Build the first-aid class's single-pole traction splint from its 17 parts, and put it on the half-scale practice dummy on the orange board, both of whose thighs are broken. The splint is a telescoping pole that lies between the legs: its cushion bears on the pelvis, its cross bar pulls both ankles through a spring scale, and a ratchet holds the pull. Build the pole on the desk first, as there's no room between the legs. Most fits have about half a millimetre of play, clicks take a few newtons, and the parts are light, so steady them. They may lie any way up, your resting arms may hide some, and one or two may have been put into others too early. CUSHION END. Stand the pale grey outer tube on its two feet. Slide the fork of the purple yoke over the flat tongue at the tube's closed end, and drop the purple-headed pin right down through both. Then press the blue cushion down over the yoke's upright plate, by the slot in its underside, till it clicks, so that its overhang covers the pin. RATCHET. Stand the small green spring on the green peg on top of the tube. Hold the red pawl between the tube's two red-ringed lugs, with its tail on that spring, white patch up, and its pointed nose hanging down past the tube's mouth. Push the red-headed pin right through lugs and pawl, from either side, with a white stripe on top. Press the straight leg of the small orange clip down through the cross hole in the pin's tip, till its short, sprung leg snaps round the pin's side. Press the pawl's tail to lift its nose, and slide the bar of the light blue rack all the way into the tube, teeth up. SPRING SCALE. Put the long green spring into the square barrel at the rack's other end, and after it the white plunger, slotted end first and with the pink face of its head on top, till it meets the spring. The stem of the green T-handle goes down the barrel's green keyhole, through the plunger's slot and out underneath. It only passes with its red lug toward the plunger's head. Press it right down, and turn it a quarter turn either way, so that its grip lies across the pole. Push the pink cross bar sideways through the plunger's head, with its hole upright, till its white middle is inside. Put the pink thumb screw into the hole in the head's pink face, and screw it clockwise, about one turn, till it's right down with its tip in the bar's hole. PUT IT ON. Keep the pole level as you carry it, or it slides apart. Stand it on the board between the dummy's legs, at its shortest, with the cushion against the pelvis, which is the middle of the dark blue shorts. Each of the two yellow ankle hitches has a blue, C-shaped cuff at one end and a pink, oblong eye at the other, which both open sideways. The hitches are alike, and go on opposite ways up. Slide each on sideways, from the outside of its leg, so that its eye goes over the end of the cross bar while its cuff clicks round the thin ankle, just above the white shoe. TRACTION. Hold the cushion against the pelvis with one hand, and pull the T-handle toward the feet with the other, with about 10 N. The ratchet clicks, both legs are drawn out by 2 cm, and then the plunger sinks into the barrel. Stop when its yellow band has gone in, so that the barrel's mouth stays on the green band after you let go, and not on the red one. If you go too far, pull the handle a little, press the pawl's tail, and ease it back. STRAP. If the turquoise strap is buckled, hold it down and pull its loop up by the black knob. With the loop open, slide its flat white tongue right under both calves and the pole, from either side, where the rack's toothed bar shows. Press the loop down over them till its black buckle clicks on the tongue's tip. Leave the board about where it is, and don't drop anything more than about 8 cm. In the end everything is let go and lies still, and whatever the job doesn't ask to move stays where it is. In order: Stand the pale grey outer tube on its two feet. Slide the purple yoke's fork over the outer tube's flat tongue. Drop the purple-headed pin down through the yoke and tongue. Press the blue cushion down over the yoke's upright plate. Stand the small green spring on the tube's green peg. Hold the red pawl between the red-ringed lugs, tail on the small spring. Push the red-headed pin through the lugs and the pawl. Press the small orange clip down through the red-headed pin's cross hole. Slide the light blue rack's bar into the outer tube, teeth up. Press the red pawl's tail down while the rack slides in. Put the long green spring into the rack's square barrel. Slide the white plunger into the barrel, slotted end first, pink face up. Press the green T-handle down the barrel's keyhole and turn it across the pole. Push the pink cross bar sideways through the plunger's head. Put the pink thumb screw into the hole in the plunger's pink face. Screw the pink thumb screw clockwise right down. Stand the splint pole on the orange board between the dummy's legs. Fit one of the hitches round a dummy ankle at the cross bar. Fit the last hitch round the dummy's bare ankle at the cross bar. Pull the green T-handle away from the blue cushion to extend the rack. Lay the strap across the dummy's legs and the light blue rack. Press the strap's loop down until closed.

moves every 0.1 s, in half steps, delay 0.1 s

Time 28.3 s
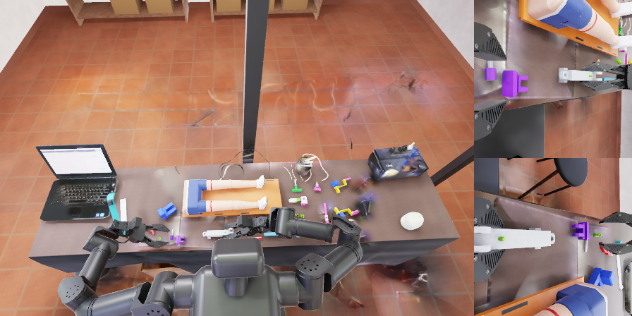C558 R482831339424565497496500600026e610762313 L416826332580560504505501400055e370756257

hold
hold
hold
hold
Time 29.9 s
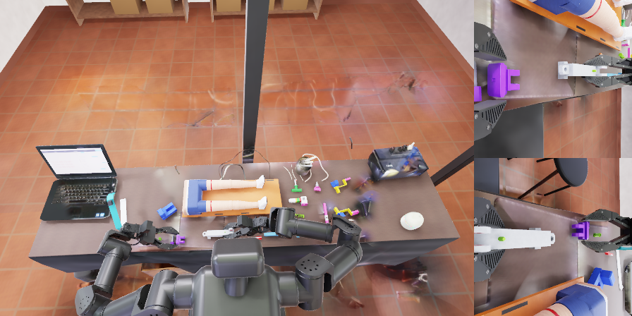C558 R482831339424565497496500600026e610762313 L425834331580560503504500400055e378773253

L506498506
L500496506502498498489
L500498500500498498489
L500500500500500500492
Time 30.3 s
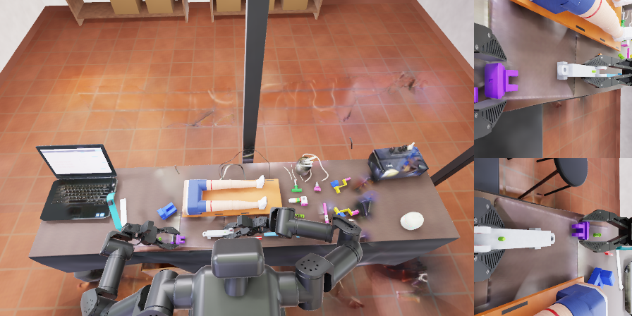C558 R482831339424565497496500600026e610762313 L426833332581559504505501400048e381776252

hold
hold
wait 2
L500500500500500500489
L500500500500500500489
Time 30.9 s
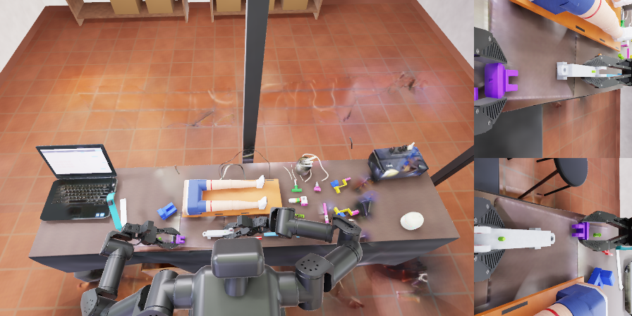C558 R482831339424565497496500600026e610762313 L426833332581559504505501400046e381776252

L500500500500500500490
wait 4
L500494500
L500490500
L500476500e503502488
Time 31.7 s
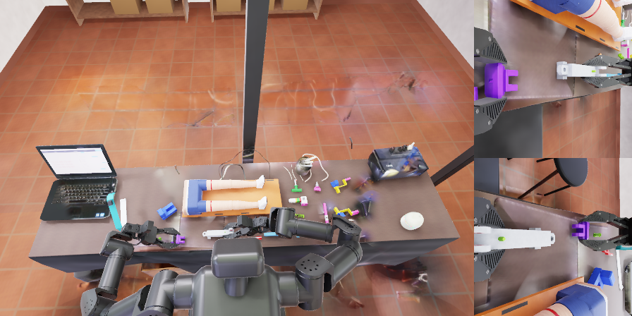C558 R482831339424565497496500600026e610762313 L426833332581559504504501400046e380776251

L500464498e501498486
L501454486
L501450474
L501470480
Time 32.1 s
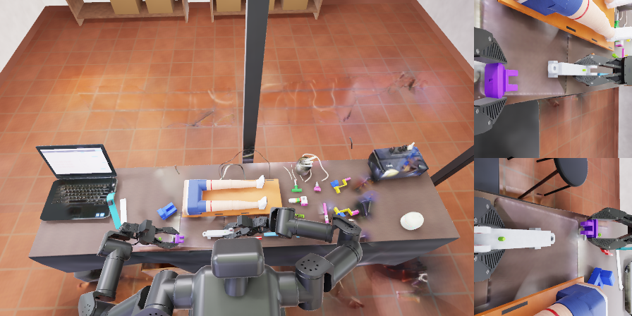C558 R482831339424565497496500600026e610762313 L426825329581559504505501400046e380774248

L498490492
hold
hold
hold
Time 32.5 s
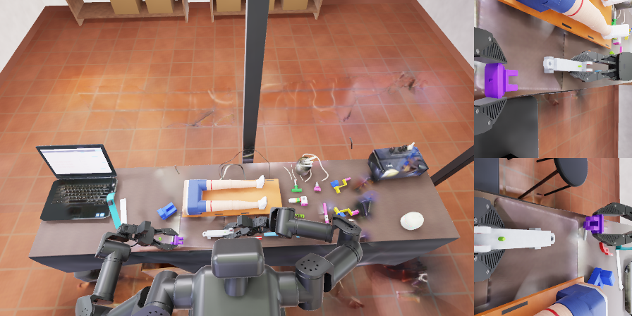C558 R482831339424565497496500600026e610762313 L426824328581559504504501400046e379771247

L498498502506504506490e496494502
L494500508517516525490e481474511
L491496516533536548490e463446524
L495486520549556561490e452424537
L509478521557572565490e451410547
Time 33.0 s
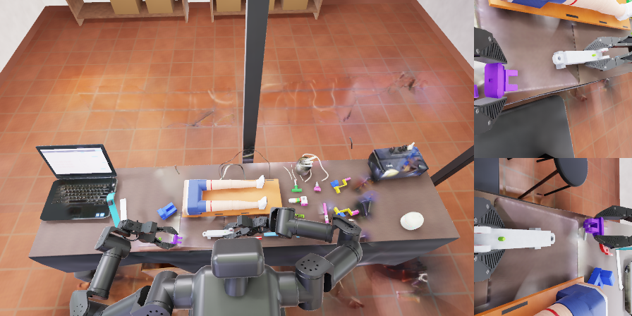C558 R482831339424565497496500600026e610762313 L424824331560580503478520405046e374763251

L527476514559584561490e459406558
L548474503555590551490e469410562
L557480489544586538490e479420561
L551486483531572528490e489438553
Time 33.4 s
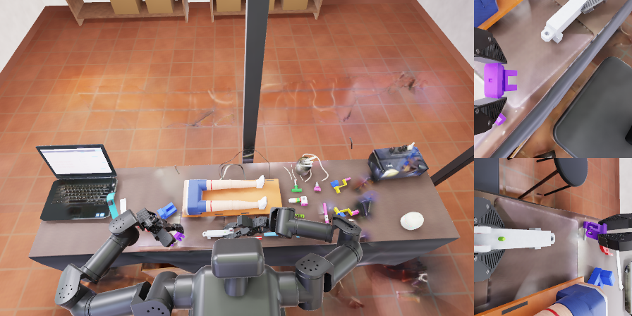C558 R482831339424565497496500600026e610762313 L430820333529595513420531448046e367747261

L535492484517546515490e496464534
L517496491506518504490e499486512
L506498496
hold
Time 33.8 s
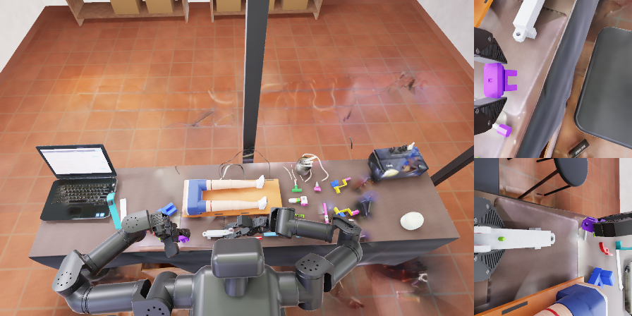C558 R482831339424565497496500600026e610762313 L434819331525596514410528467046e366740267

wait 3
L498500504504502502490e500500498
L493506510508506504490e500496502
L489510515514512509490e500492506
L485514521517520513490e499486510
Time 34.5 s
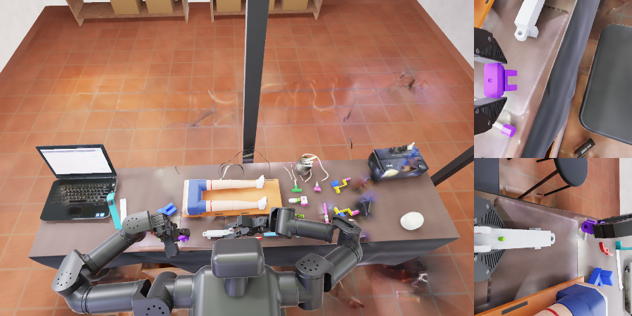C558 R482831339424565497496500600026e610762313 L433820333522596519408526472046e366739268

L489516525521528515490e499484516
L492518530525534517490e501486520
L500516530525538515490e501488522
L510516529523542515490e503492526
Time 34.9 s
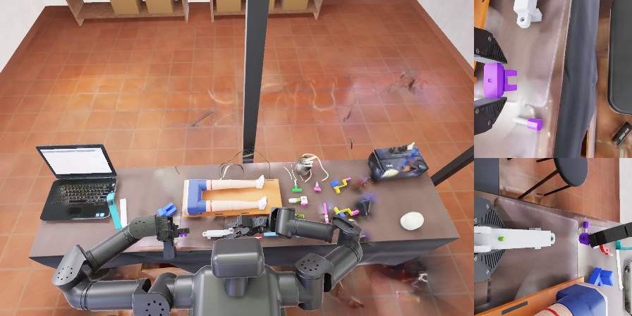C558 R482831339424565497496500600026e610762313 L431823340516593532402518499046e366737272

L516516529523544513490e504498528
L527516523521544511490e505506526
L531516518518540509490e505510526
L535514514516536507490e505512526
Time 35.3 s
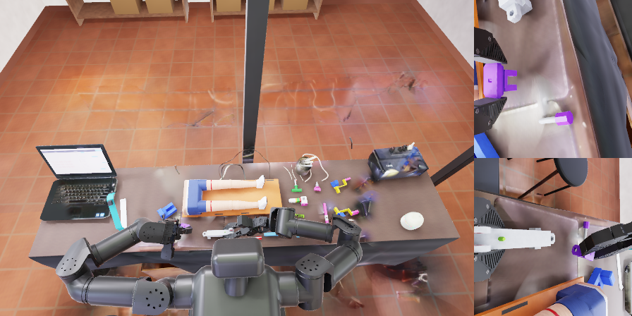C558 R482831339424565497496500600026e610762313 L435826347519589542405506531046e367736277

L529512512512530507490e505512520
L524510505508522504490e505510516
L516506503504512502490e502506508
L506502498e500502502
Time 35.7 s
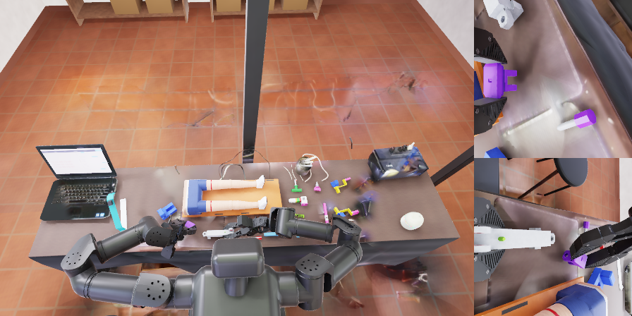C558 R482831339424565497496500600026e610762313 L440828349523587544411500546046e367738280

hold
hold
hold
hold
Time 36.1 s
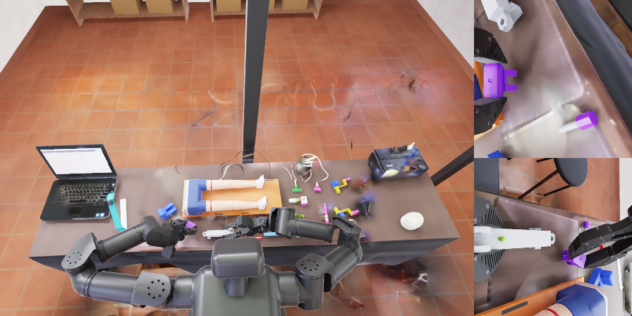C558 R482831339424565497496500600026e610762313 L440828349523587544411500546046e368738281

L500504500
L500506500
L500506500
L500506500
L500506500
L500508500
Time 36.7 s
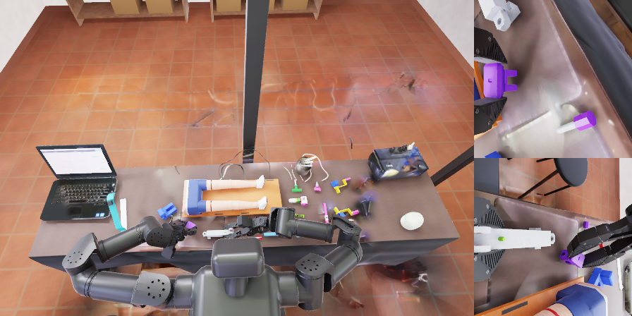C558 R482831339424565497496500600026e610762313 L440829349523587544411500547046e368739281

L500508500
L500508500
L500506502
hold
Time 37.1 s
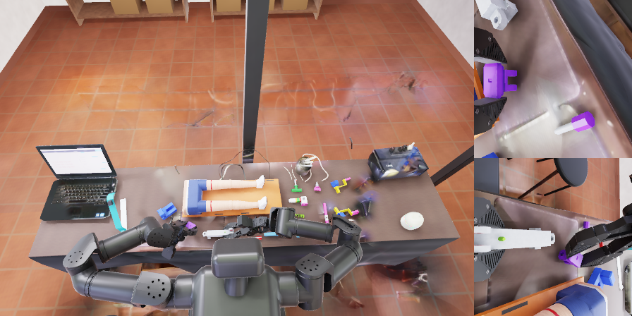C558 R482831339424565497496500600026e610762313 L440830349523587544411500547046e368739281

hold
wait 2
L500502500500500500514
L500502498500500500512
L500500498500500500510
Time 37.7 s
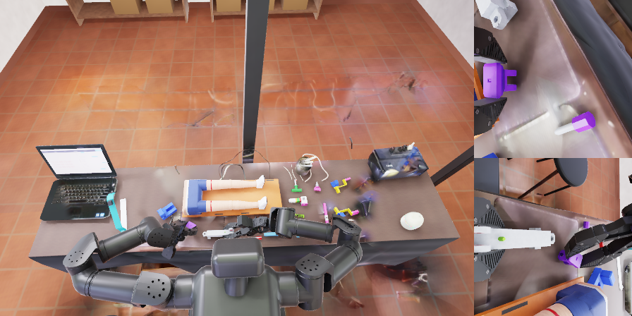C558 R482831339424565497496500600026e610762313 L440830349523587544411500546053e368739281

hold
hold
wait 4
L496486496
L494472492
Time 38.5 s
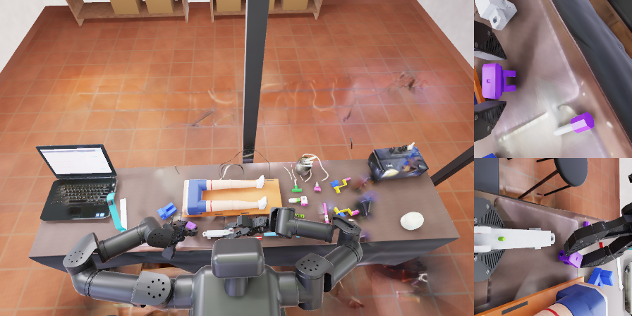C558 R482831339424565497496500600026e610762313 L440830348524587544411501546057e367738280

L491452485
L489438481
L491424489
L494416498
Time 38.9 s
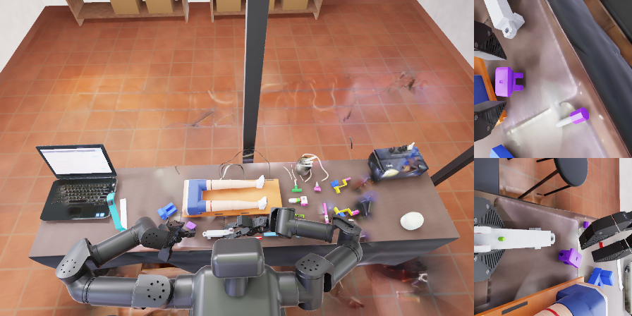C558 R482831339424565497496500600026e610762313 L438818344524587543411501546057e366736275

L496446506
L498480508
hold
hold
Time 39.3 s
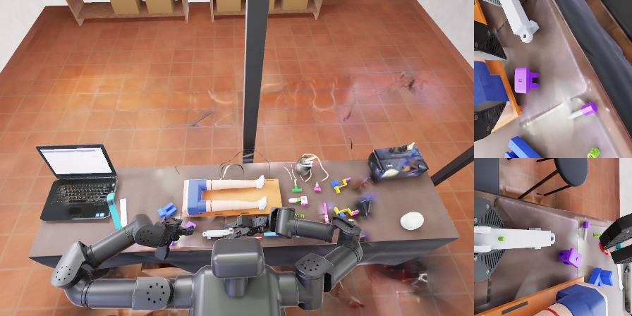C558 R482831339424565497496500600026e610762313 L438812345524586544411500546057e366735274

L510498501500500498500e502500506
L538494502496500492500e503498524
L574488502493500484500e509494551
L598484503487498479500e516486573
L608484500481494481500e525474590
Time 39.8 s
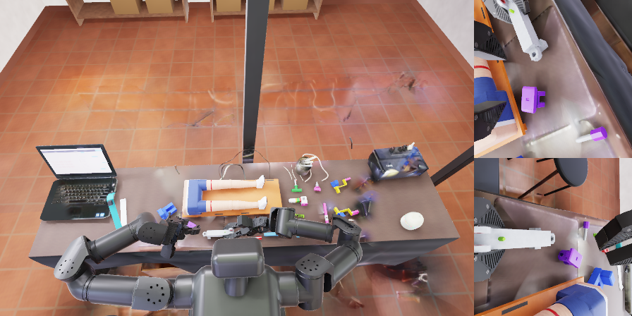C558 R482831339424565497496500600026e610762313 L452809344533586539412513545057e368733283

L604486500479490485500e535460600
L586494497476486493500e547446599
L558504497474480505500e557430595
L528514506475472517500e567418588
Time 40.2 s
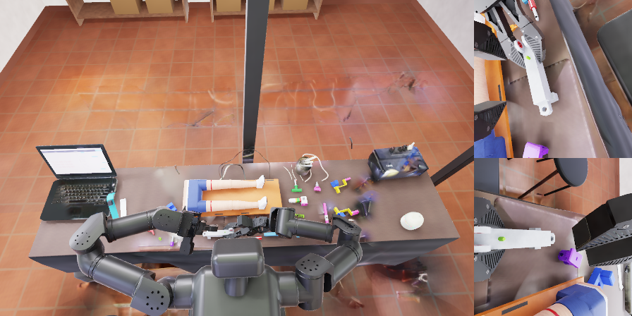C558 R482831339424565497496500600026e610762313 L471807342535590527409526532057e377723301

L493522516480464527500e576412574
L461526524486460533500e579408556
L434522530492458538500e578410538
L418512536498458540500e573420524
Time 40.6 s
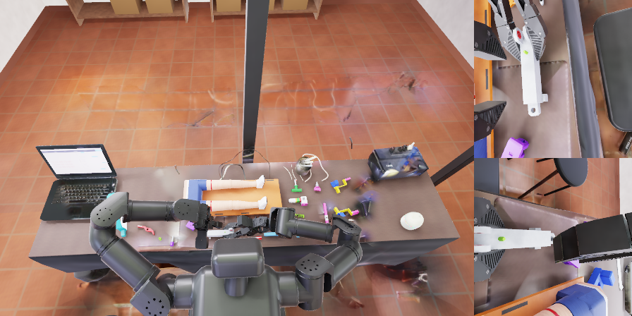C558 R482831339424565497496500600026e610762313 L466812345508597521400508502057e392706314

L418502536502462536500e563432513
L430496530503470526500e548448505
L453494521503482516500e528468500
L477496511504492508500e512488501
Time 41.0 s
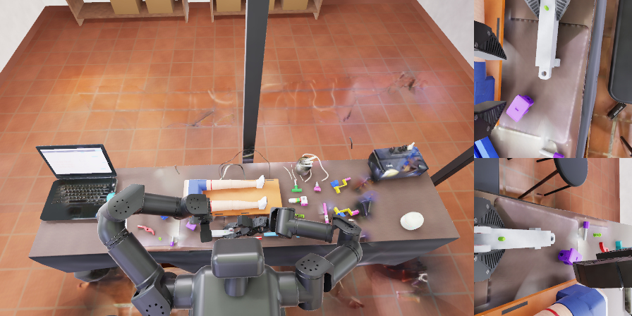C558 R482831339424565497496500600026e610762313 L453812350485597521402489481057e402695317

L494500504
hold
hold
hold
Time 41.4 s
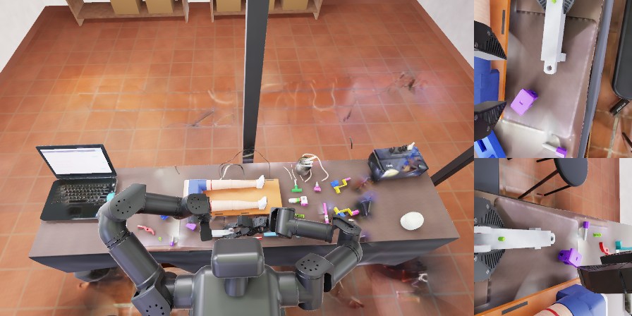C558 R482831339424565497496500600026e610762313 L452812351484596522403488480057e403694317

L502502498498498498500e500500500
L512504497498492494500e504500502
L526508495499484490500e510500507
L538512494501476486500e515500511
L542514492501470484500e519498511
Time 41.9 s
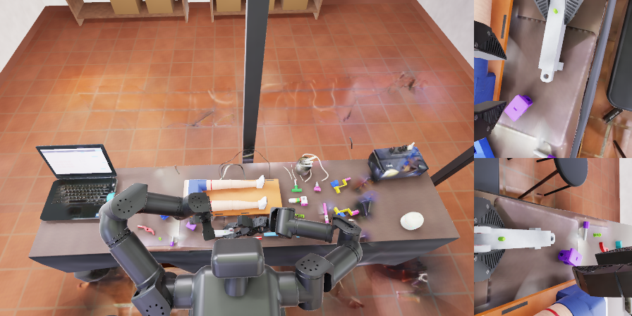C558 R482831339424565497496500600026e610762313 L456813350488597519405495469057e405694318

L538516492501464484500e523498513
L528518498505460486500e525498513
L514518499506458492500e527500516
L496520498508458498500e529500516
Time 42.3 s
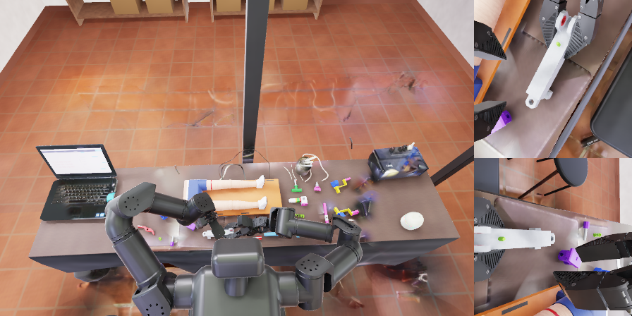C558 R482831339424565497496500600026e610762313 L462817349492598519419504442057e410694321

L478518497510458505500e531500516
L456516494509460511500e531500514
L442510491511466517500e529500514
L431504486513472521500e527502512
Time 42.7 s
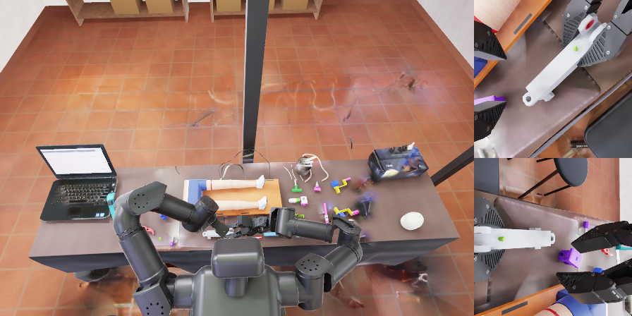C558 R482831339424565497496500600026e610762313 L453820348478595522440505420057e416694324

L429496482511478523500e525502511
L431490482509482523500e522502509
L441488485509486521500e520502509
L455488486505492516500e516504507
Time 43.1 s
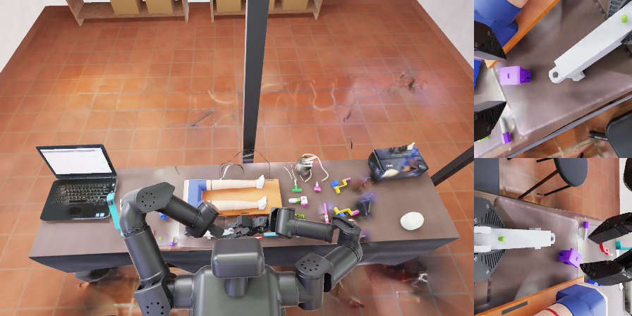C558 R482831339424565497496500600026e610762313 L438818344460588524452502412057e420694326

L476492493503498510500e508502504
L492498498e504502502
hold
hold
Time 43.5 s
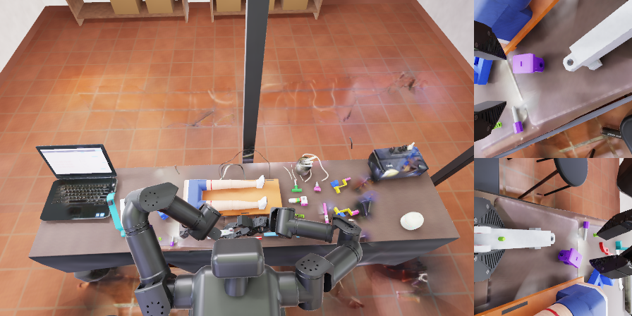C558 R482831339424565497496500600026e610762313 L435817343456586525453501412057e423695327

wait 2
L518508509e514508509
L549524523e543528526
L561530525e550536531
L535518512e527522516
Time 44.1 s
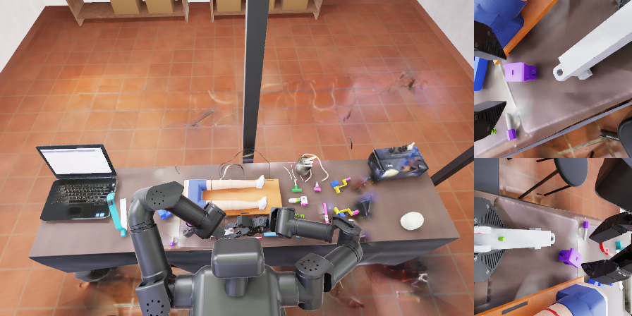C558 R482831339424565497496500600026e610762313 L442821346456586525452501412057e427698329

L510506505
hold
hold
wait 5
L492508502500498500486
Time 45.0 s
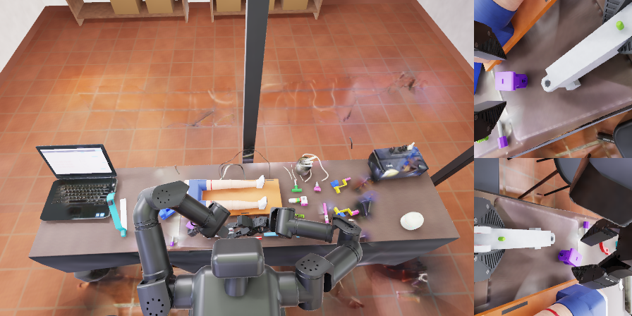C558 R482831339424565497496500600026e610762313 L443821347456586525452501412057e429700331

L486516503500498500486
L484522503500500500488
L486524503498500500495
L490516501
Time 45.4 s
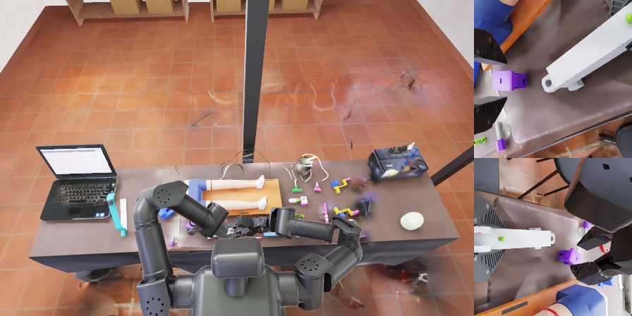C558 R482831339424565497496500600026e610762313 L441825348456586525452501412043e428702332

L488516503
L488522503
L490518501e488520505
L496512500e488516503
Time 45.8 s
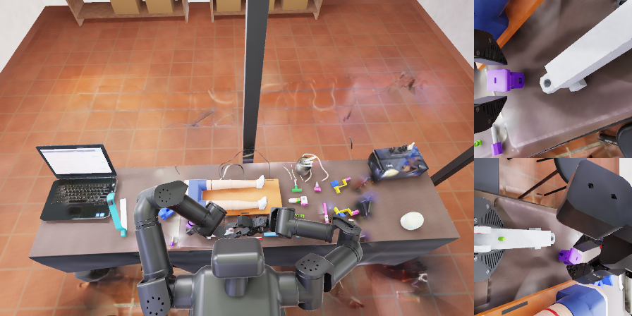C558 R482831339424565497496500600026e610762313 L439829349456586525453501412043e428705333

L496508500
L498506502
L496504500
L498502498500500500484
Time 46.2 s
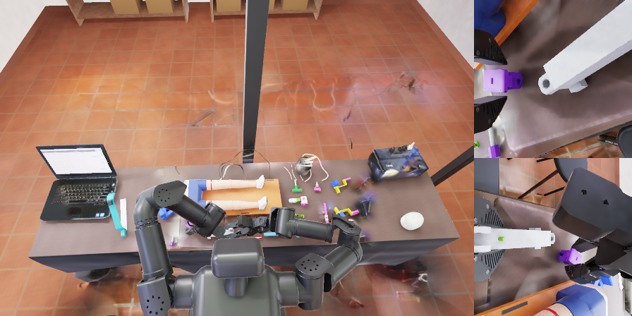C558 R482831339424565497496500600026e610762313 L438830349455586524453500412043e427706333

L500502498500500500484
L500500498500500500488
L500500500500500500495
hold
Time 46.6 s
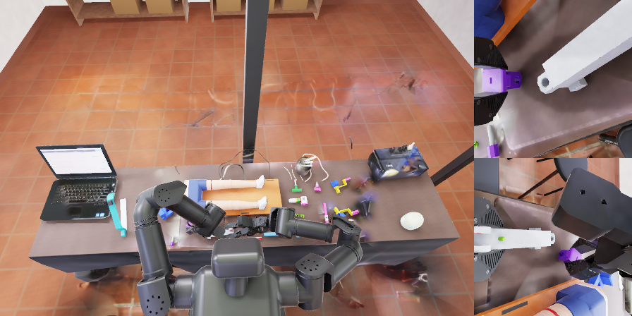C558 R482831339424565497496500600026e610762313 L438830349455586524453500412030e427707333

hold
hold
L500500500500500500488
hold
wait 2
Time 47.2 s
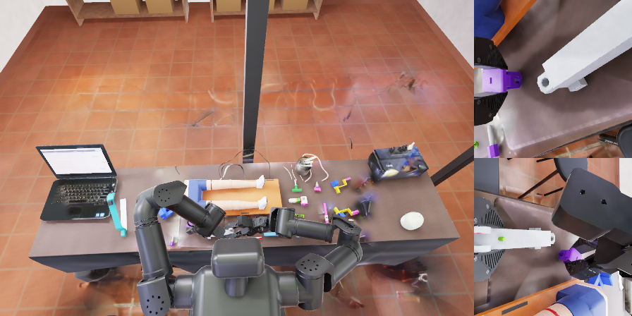C558 R482831339424565497496500600026e610762313 L438830349455586524453500412030e426706333

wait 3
L500494500
L500490500
L500464500
L500442498
L502422502
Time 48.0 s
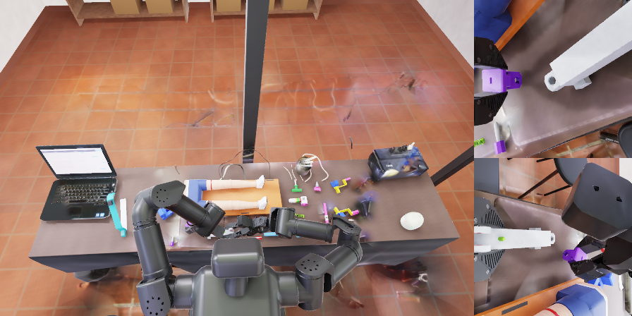C558 R482831339424565497496500600026e610762313 L438824349455586524453500412030e425700330

L502414502
L502410504
L502410504e471434444
L502408504e469440440
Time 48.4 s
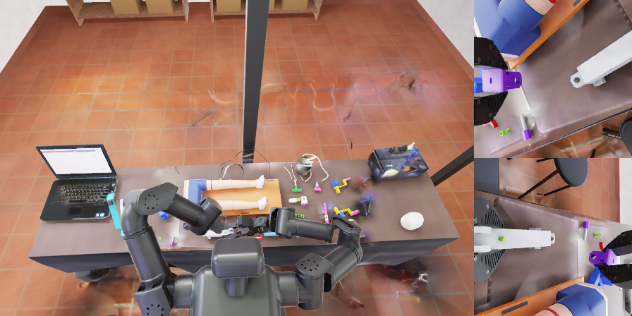C558 R482831339424565497496500600026e610762313 L438806349455586524453500412030e422686320

L502410502
L502446504
L500482504
hold
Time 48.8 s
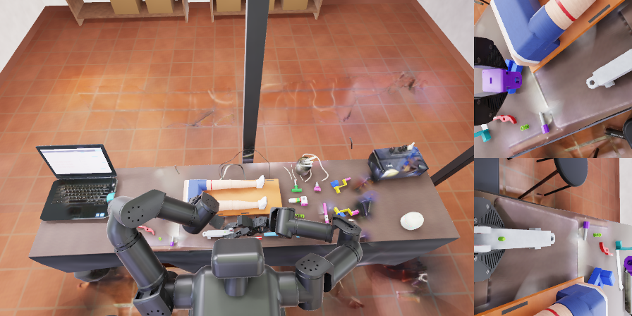C558 R482831339424565497496500600026e610762313 L438795350456586525453501412030e418679312

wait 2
L508506494498500496490e494504502
L531520488491500485490e479518509
L565538480482500471490e459538518
L595548475474498457490e443560525
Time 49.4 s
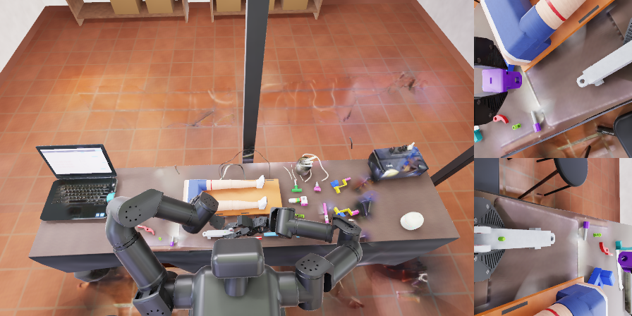C558 R482831339424565497496500600026e610762313 L445799347465592519453500412030e414683314

L616548470467496446490e428578526
L624536473463494438490e417596519
L619518482466490432490e409612507
L602500498468486428490e406620489
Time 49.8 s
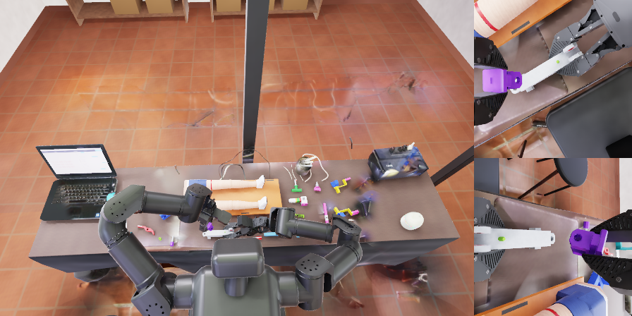C558 R482831339424565497496500600026e610762313 L469806341507600494455498411030e398701316

L573488514470482428490e407624471
L532484534476476433490e413622451
L488488545481472441490e420614432
L445496547487470449490e431600414
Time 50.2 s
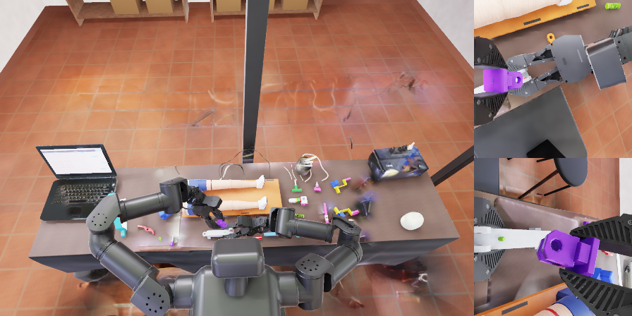C558 R482831339424565497496500600026e610762313 L478802346554583482468501405030e381723307

L410508543490468457490e439582405
L384520532494468468490e451562399
L373528517497470478490e463542402
L376530503501474486490e473524410
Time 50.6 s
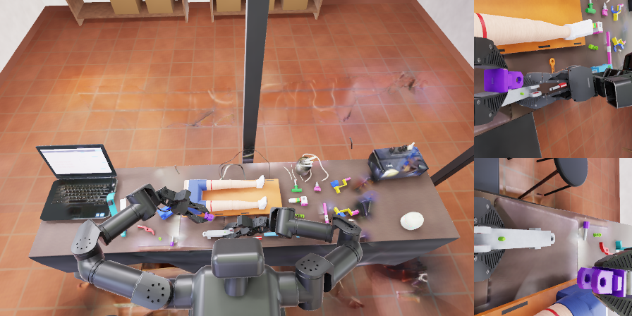C558 R482831339424565497496500600026e610762313 L457804352575566493488503401030e370737289

L388526494500478492490e480512425
L412520489500484496490e487504445
L446512493500490500490e494500468
L478506497e499500488
